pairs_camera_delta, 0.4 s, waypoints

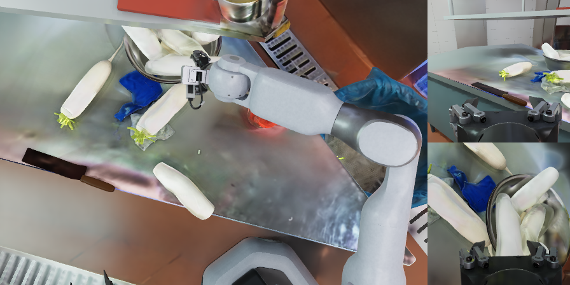R -66 -207 1131, -35 -24 91, 3 -97 -24, 75. L -331 355 1021, -33 -83 45, 94 -34 6, 90. Camera 1260, 0 -21 -98

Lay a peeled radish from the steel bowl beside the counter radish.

R: position x=-26 y=-30 z=+71 rotation rx=-0.6 ry=+1.4 rz=+1.1 grip=+1
